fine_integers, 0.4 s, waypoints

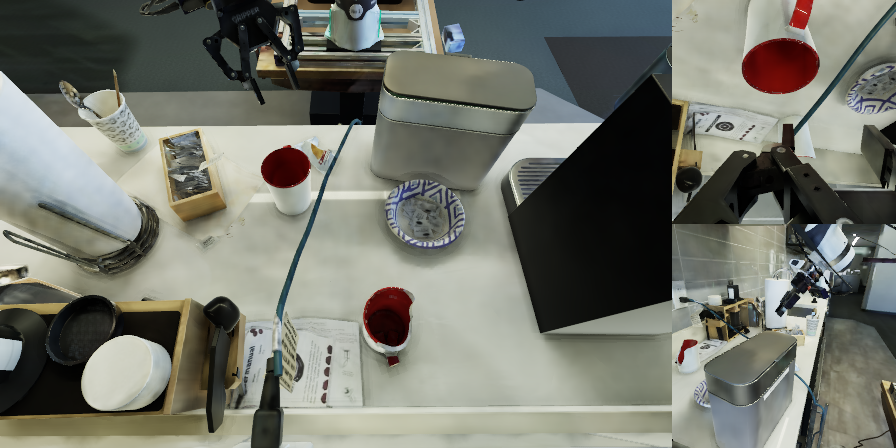R 589 -109 228, 48 37 -79, -50 86 9, 54. Camera 982 5 557, -46 -3 -89, -6 100 0
58937,-10938,22845,-6186,24435,3304,5435

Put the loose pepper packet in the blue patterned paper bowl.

68684,-18790,15492,-929,27989,1781,5504
